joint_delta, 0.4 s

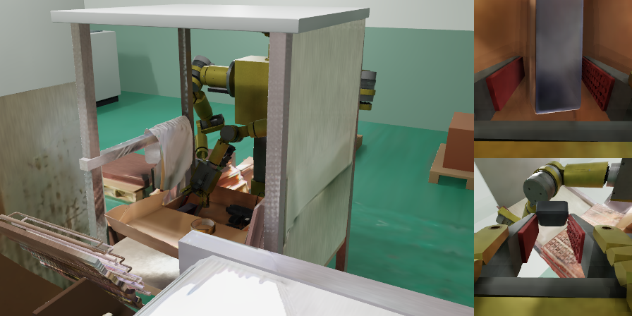R joints -129 86 -121 102 149 -55 68, 265 -70 199, 59 64 49, 70 -11 -71, 32. L joints -11 114 -159 60 88 52 -87, 531 -112 35, 33 -34 -88, -9 -94 33, 60. Camera 1910 835 863, -83 -44 -34, -47 88 0

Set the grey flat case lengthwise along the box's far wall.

R499499500499500502501468 L500500498500502500503451
